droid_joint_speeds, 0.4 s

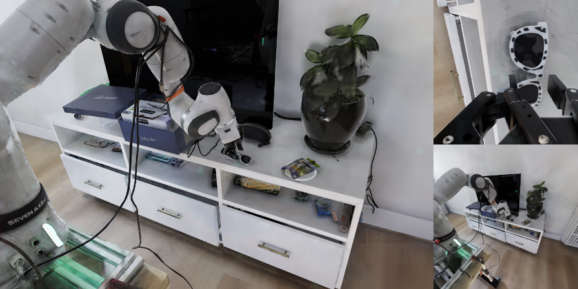R joints -18 57 4 -102 11 183 67, 674 -190 45, 39 -6 -92, 92 -7 39, 40. Camera -187 -624 700, 72 44 -54, 48 -87 -7

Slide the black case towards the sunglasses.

[0.00, 0.00, 0.00, 0.00, 0.00, 0.00, 0.00, 0.54]
